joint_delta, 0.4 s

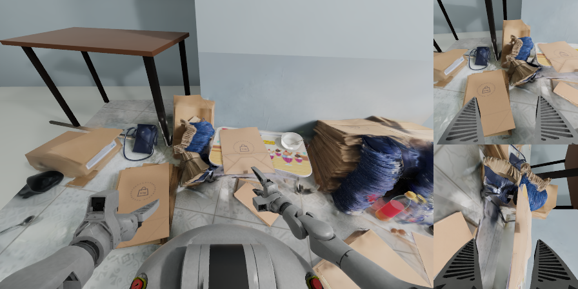R joints -50 -29 -30 -72 -61 1 -9, 598 -165 249, 87 31 -38, 36 12 92, 119. L joints 107 -1 -11 -166 -3 57 -6, 345 283 461, 79 4 -61, 2 -100 -3, 119. Base. Camera 45 26 975, 75 0 -66, 0 -100 0

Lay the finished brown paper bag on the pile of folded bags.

R508501496509498501493460 B500500500
